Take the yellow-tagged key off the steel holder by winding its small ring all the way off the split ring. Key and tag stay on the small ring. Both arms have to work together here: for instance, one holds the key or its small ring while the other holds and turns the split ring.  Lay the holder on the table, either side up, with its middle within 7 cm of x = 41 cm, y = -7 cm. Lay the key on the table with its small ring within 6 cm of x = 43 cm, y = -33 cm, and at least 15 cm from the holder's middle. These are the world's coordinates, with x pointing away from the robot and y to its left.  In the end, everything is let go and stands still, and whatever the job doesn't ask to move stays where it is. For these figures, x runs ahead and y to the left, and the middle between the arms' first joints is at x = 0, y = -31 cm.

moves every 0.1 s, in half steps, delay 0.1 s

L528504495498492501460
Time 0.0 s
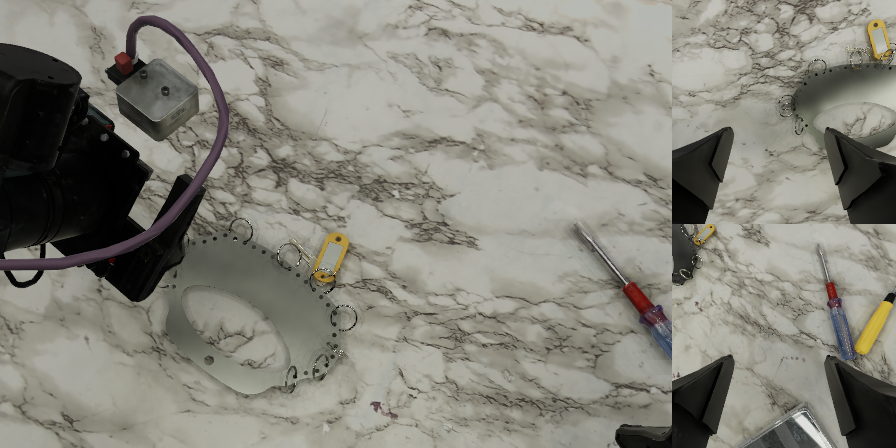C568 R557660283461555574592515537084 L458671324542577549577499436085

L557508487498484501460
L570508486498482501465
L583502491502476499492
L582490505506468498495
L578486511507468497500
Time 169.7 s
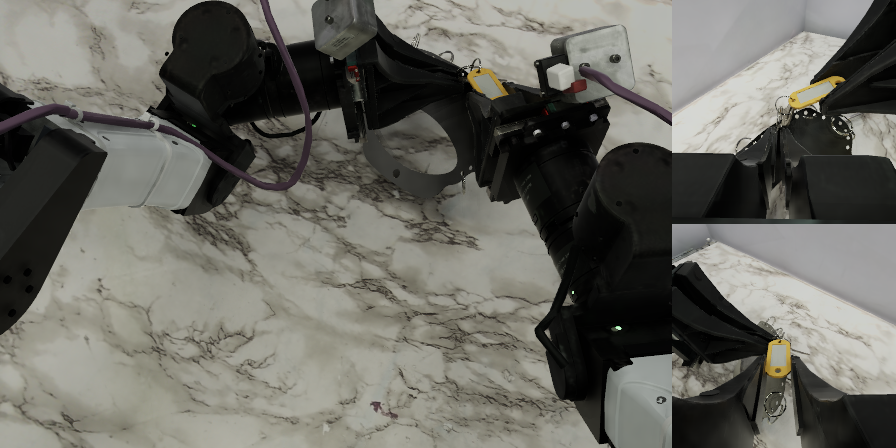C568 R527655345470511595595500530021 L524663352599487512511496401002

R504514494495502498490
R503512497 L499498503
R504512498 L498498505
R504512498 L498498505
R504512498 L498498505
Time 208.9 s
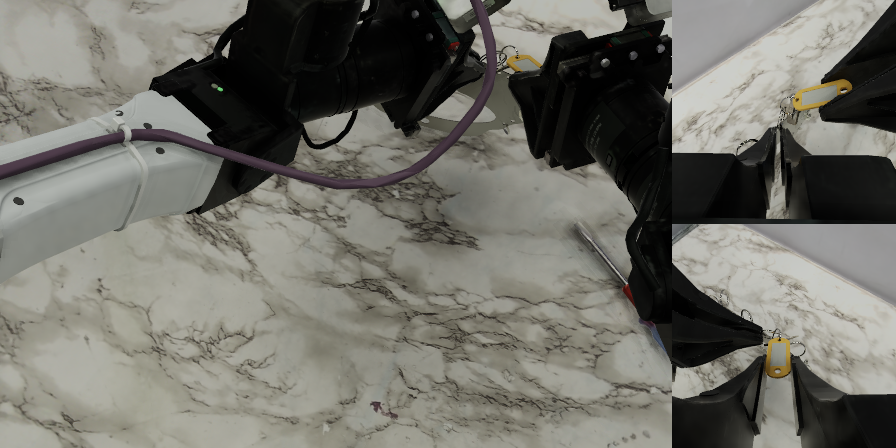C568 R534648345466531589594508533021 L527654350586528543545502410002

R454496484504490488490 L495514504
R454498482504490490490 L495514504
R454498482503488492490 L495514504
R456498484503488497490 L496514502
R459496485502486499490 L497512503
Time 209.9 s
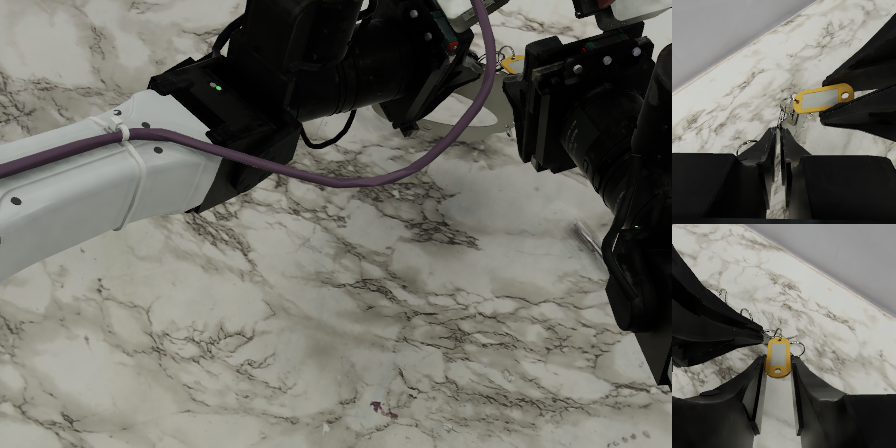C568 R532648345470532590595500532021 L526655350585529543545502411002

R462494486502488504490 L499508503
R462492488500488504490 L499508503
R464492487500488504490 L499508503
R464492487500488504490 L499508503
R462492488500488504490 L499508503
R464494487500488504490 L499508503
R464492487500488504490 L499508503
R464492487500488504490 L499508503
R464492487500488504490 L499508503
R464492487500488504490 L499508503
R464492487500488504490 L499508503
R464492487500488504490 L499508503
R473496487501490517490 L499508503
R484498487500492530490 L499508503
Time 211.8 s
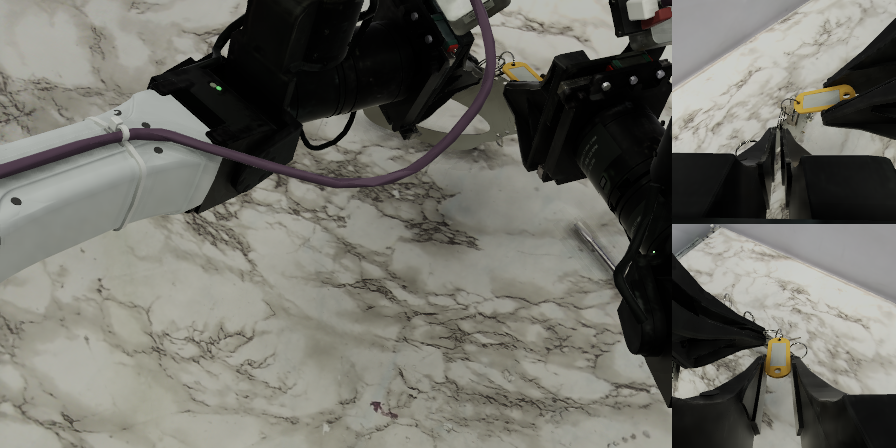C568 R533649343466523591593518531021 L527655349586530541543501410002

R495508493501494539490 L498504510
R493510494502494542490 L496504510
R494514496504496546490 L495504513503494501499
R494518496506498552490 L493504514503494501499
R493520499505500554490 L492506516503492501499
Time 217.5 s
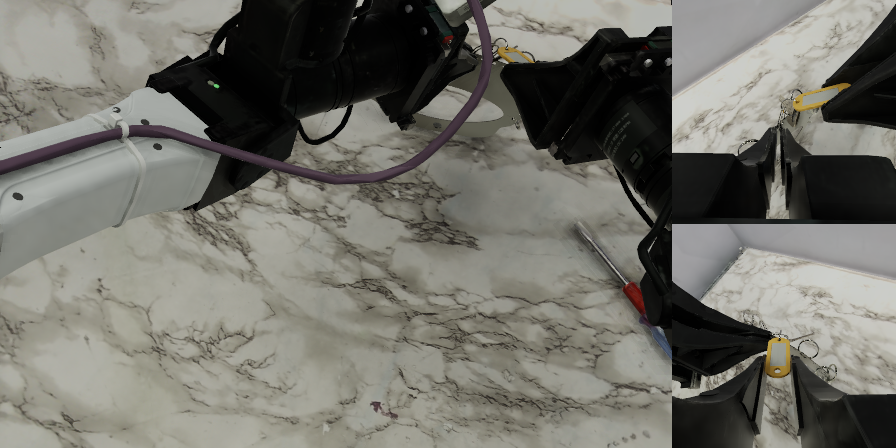C568 R533649347457520588586540532021 L526655352585528545547503412002

R506486508501502493490 L504506488
R506486508501502493490 L504506488
R505486507502502495490 L504508490
R506486508502502495490 L504506490
R505488507503504497490 L504506490
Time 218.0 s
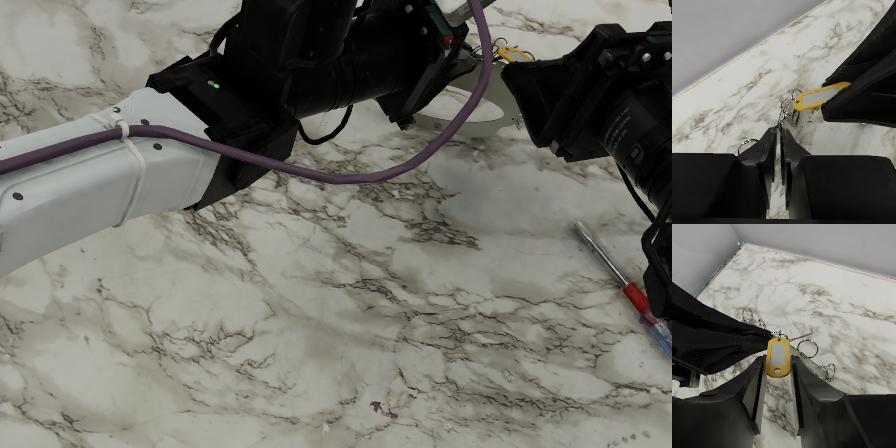C568 R533649347457522588586539533021 L526655352585528545547503412002

R505488507 L504506490
R504488505 L502506490
R504488505 L502506490
R504488505 L503504492
R502488506 L503504492
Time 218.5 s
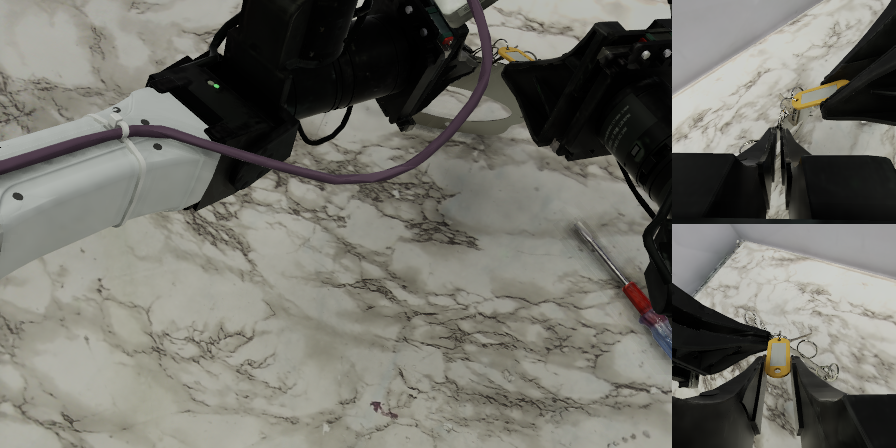C568 R533649347457523587586538533021 L526655352585529545546503411002

R502488506 L503504492
R502488506 L502502495
R502488504 L502502495
R502488504 L502502495
R502490504 L502502495
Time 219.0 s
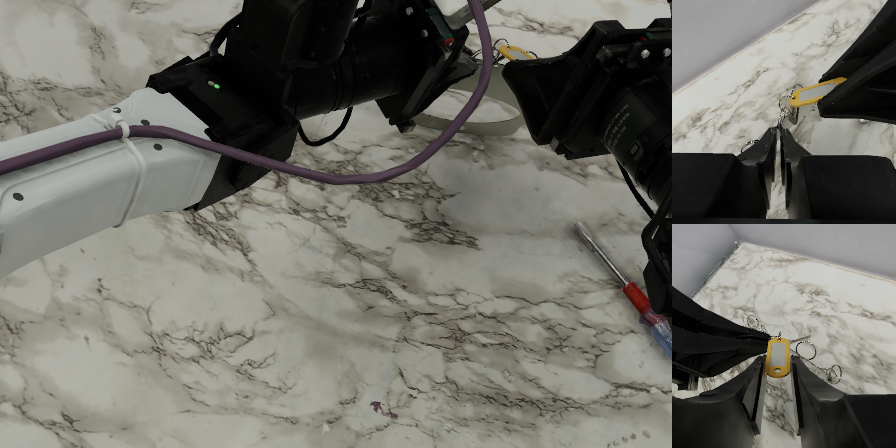C568 R533648347458523588587538532021 L526656352585529545546502411002

R502490504 L502502495
R502490504 L502502495
R503490503 L501502497
R501490502 L501502497
R501490502 L501502497
R501490502
R501492502
R501490502
R501492502
R501492502
R501492502
R501492502
R501492502
R501494502
R501494502
R501494502
R501494502
R500494500
R501494502
R501494502
R500494500
R500496500
R500496500
R500496500
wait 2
R496494495503500492490
R492492492506500484490
R485490489508500477490
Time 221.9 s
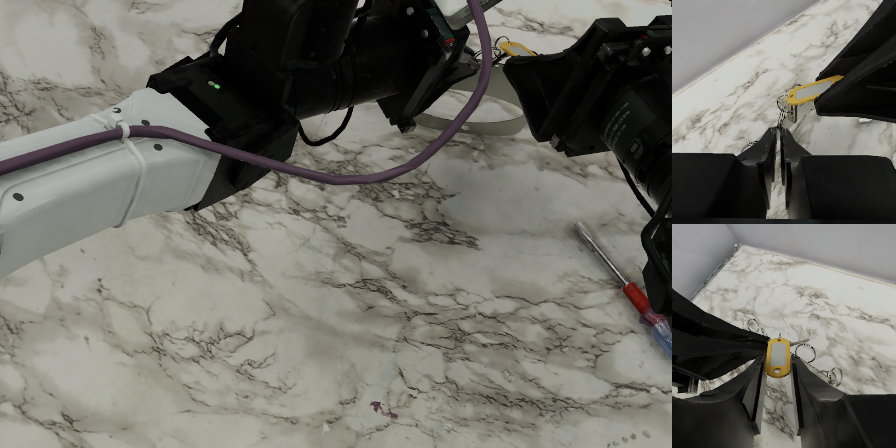C568 R533648348459521589588536532021 L526655352585529544545502411002

R480490484510498472490
R474490480509498470490
R473490477509498470490
R477494475505498476490
R478496472505496476490
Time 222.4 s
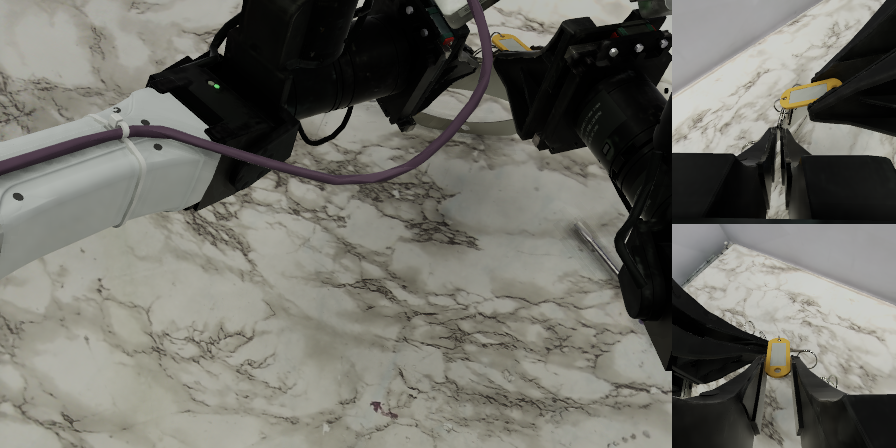C568 R531647348463521590592521533021 L526655352585528545546503411002

R476498473505496476490
R473498472505494476490
R469498472504494474490
R464500472506494474490
R466502471504492479490
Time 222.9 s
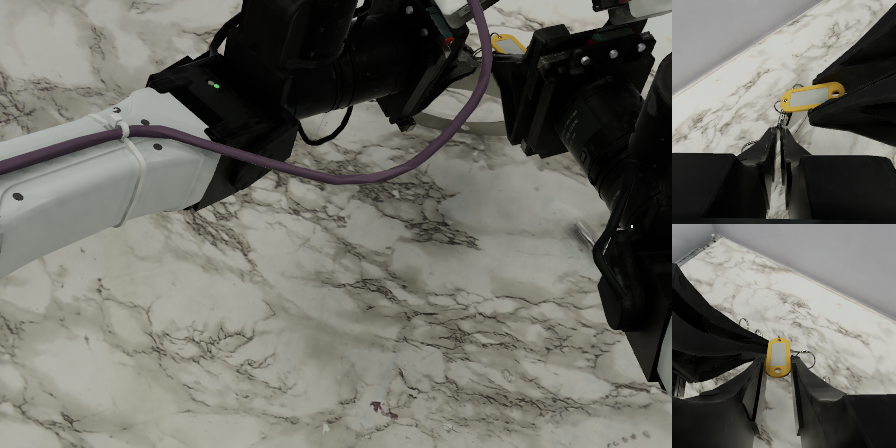C568 R530646348467522592595507532021 L526655352585528545546503411002

R471502471503492486490
R474502474501492491490
R472502475498490494490
R472502475498490496490
R472502475497490497490
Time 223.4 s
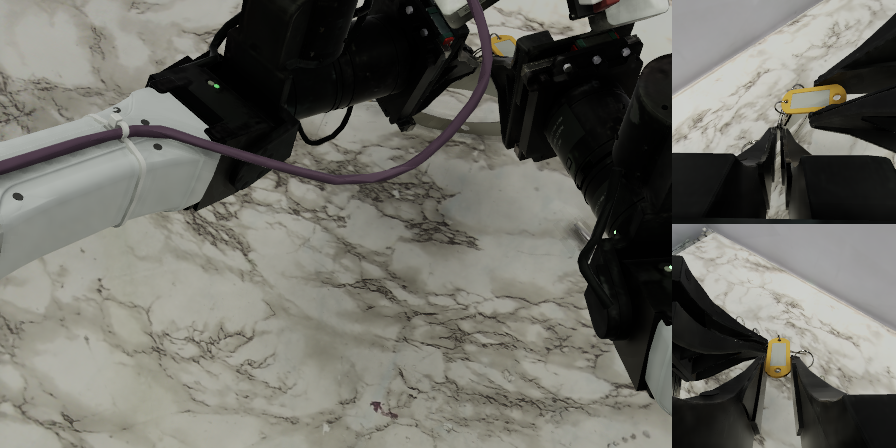C568 R530647347469522593595501531021 L526655352585528545546503411002

R476500478497490499490
R478500483497492499490
R482500488498494501490
R484498492498494501490
R486498493499494503490
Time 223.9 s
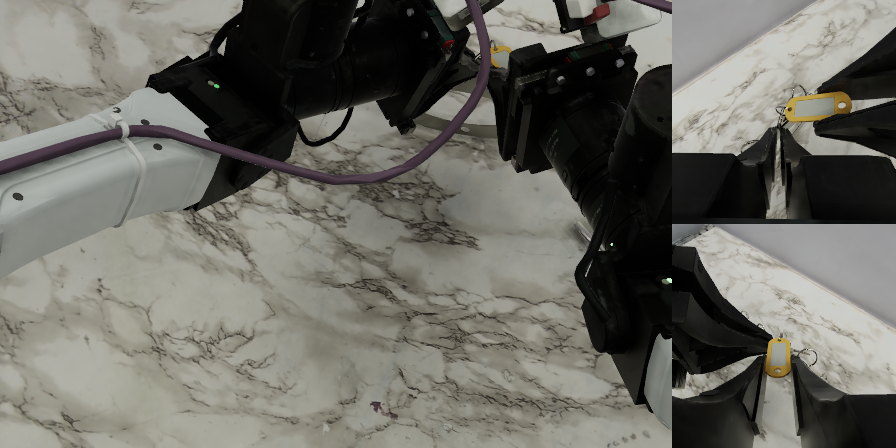C568 R529647345469523592595500532021 L526655351586529543544502410002

R487498495499494503490 L500498504
R487498495499494503490 L500498504
R487498495 L498498505
R488498496 L498498505
R488498496 L498498505
R488498498 L498500505
R490498498 L498502505
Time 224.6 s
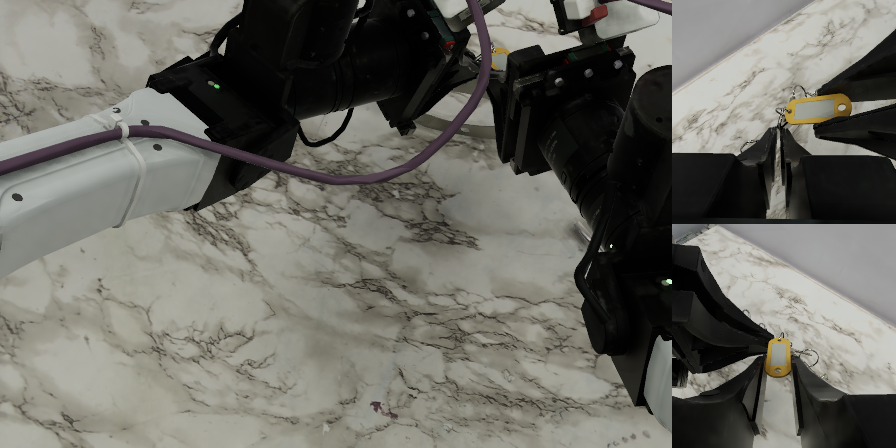C568 R529647345468523592594500533021 L526655351586529543544502410002

R490498498 L498502505
R491498499 L498502505
R493498499 L498502505
R493498499 L498502505
R493498499 L498502505
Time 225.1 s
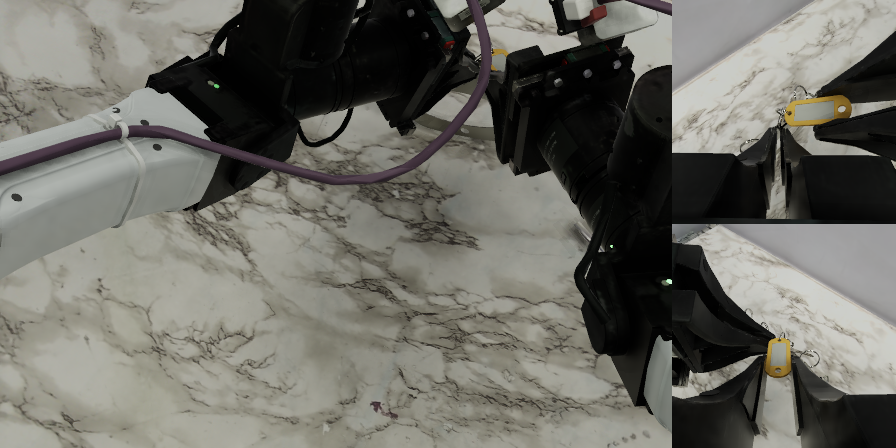C568 R528647345467523592594500533021 L526655351586529543544502410002

R493498499 L498502505
R496498500 L498502505
R496498500 L498502505
R496498500 L498502505
R496498500 L498502505
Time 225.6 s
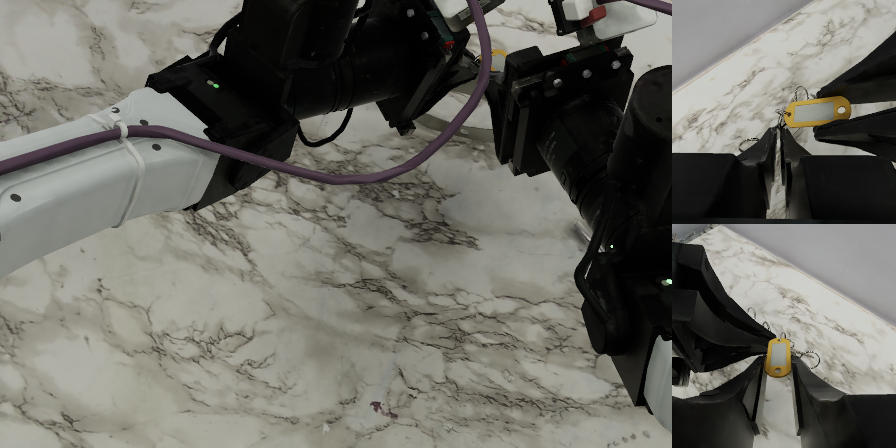C568 R528647345467523591594500534021 L526655351586529543544502410002

R497498499 L498502505
L498502505
L498502505
L498502505
L498502505
R498502496505502502490 L498502505
R500504494510504504490 L498502505
R501508491515506511490 L498502505
R504508494517508515490 L499502507
R507510497518512518490 L496500510
R508508499517512521490 L496498512503494497499
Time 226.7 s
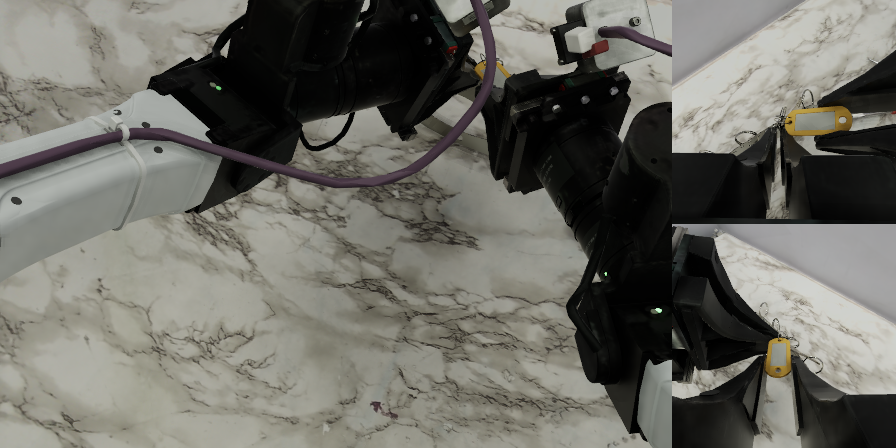C568 R527649342467516593594503533021 L526656349585531541543501410002

R511510500518512523490 L495494515503494497499
R512512502520510522490 L494494518503494497499
R510516502518508523490 L493494520505494496499
R510520502518508523490 L492496523505494496499
R508526503514506518490 L489498526506492498499
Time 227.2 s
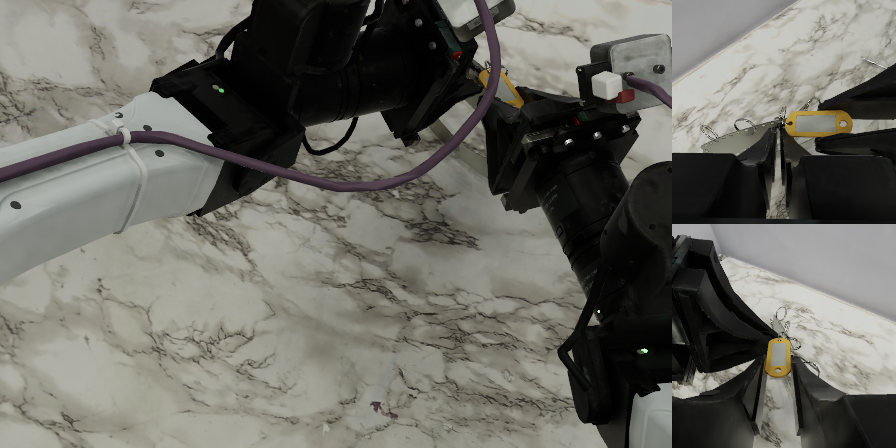C568 R528649340470504595595511530021 L527656347586531539541500409002

R508532503512506514490 L488500529506490498499
R510536502510504509490 L489502531506490498499
R509538501508504508490 L487500531506490498499
R511538500505502507490 L486500534506488498499
R510540498504502505490 L486500534506488498499
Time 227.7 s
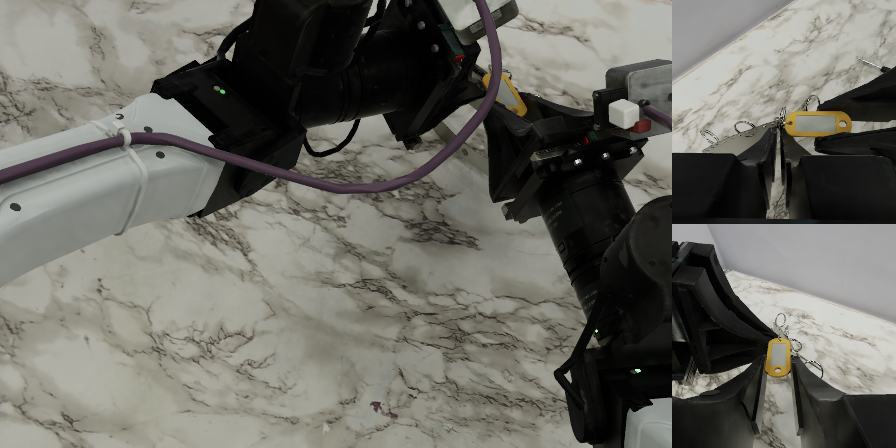C568 R529649339471499596595513529020 L528656346587531538540499408002

R509540501 L485500537507488497499
R508540503 L483500537507488497499
R506538504 L482498540507486497499
R507538506 L482498540507486497499
R507538506 L482498540507486497499
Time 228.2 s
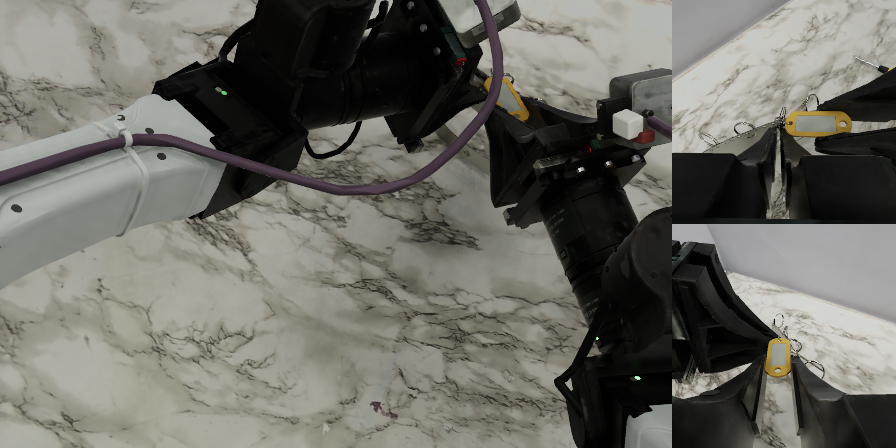C568 R529649339471498596595513529020 L528656346587532537540499408002

R507538506 L482498540507486497499
R507538506 L482498540507486497499
R507540506 L482498540507486497499
R507538506 L482498540507486497499
R507538506 L482498540507486497499
R507540506 L482498540507486497499
R507538506 L482498540507486497499
R507540506 L482498540507486497499
R503528501497502503490 L482498540507486497499
R499516498495502504490 L482498540507486497499
R498506505489500509490 L482498540507486497499
R498498510484500513490 L482498540507486497499
R505492517479500522490 L483498542507486497499
R514488522477498527490 L485496541509486496499
R523490523477498533490 L486496538509486496499
R531494522479498537490 L487494536509488496499
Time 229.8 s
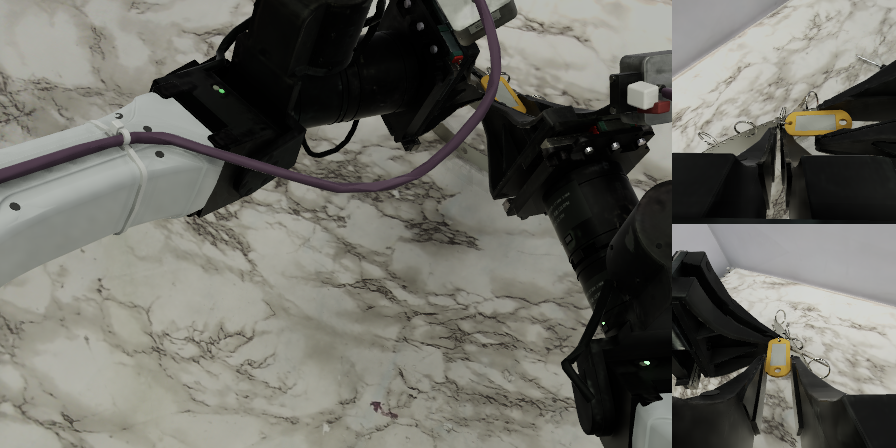C568 R529649340469505595592527528020 L527656347587532538541499409002

R536500520479500539490 L489496535507488497499
R539506521480500541490 L488496533507488497499
R540512522483502542490 L488498533507488497499
R540516524482502540490 L487498536507488497499
R536520524487504531490 L483500537506488498499
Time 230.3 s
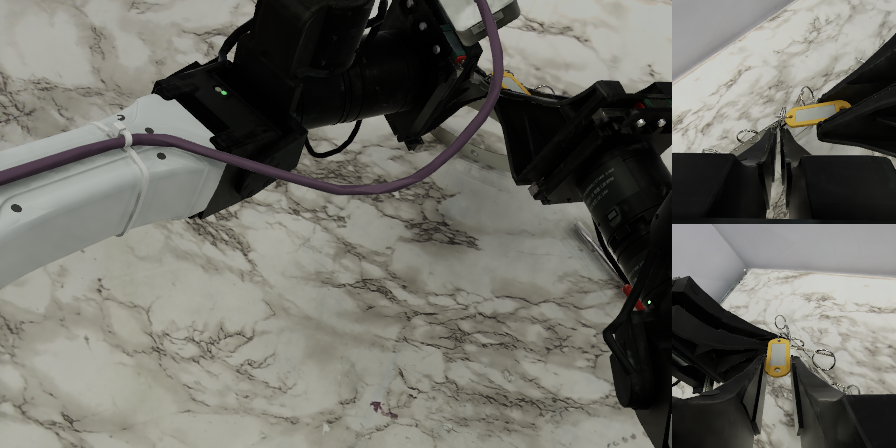C568 R532647340465509593583550526020 L528655346587530538540500408002

R534528525488504529490 L480504536504488500499
R536536524489504531490 L479508537504488500499
R534536525491504525490 L479508537503486501499
R536540524489506526490 L479508537503486501499
R536542524489506526490 L479508537503486501499
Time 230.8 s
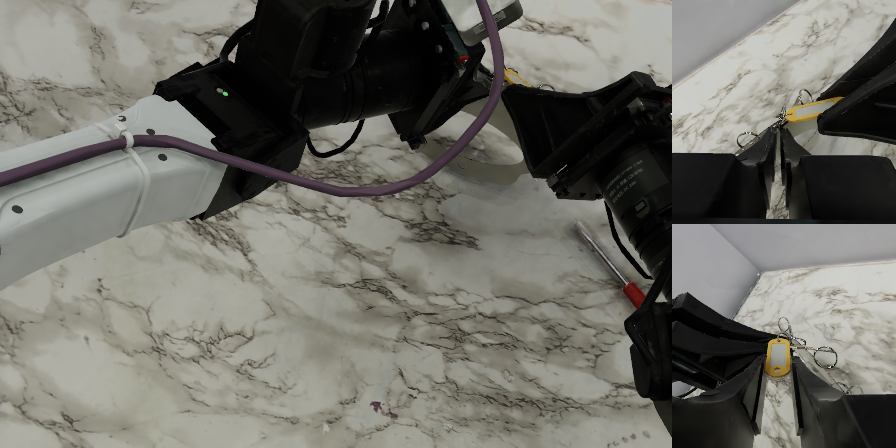C568 R533647340463508593574563524020 L529655346587530538540500408002

R538542523490506524490 L479506537504486500499
R537540521492506518490 L479506537504486500499
R537540521494508511490 L479506539504486500499
R535540522495508509490 L479506539504486500499
R535538522496508506490 L479506539504486500499
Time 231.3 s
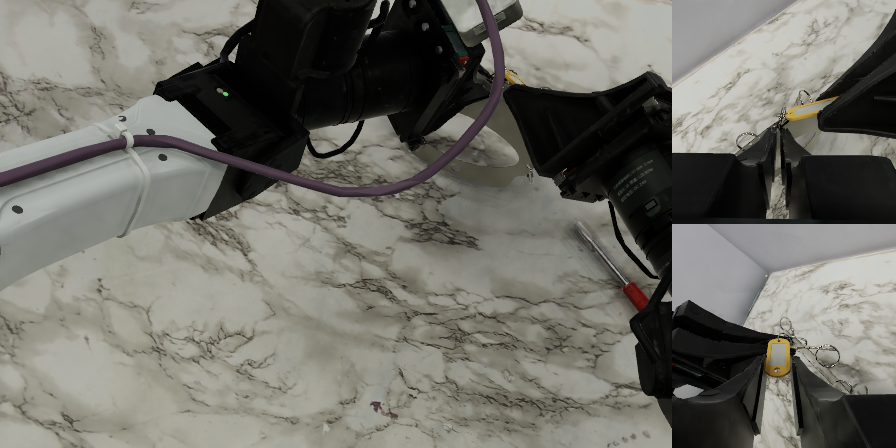C568 R533648340462508592568570522020 L529655346587530538540500408002

R535538522497508503490 L479506539504486500499
R535538522497508503490 L479506539504486500499
R535538522497508503490 L479506539504486500499
R531538522496508502490 L479506539504486500499
R529538518494508500490 L479504537504488500499
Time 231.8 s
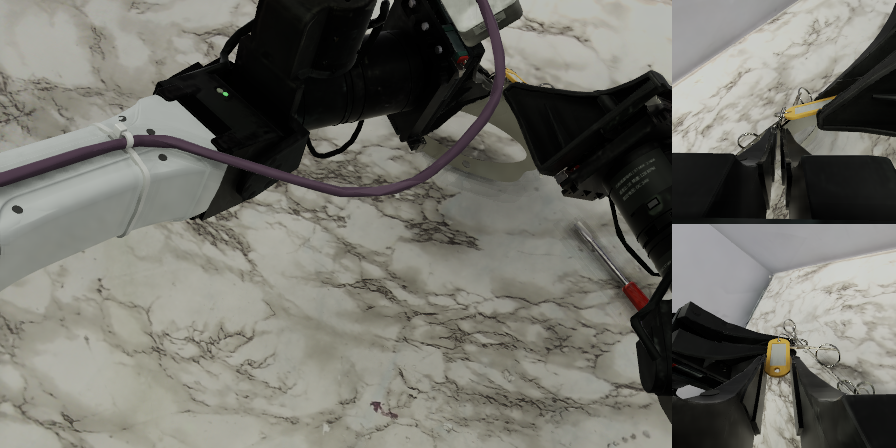C568 R533648341460505591566571525020 L528655347587531539541500409002

R529536512493510499490 L483504533504490498499
R529532507493512499490 L487500527504492498499
R526524504493512499490 L491496521506494498499
R521518504495510498490 L491492519506494498499
R519516503495510498490 L491488519506494498499
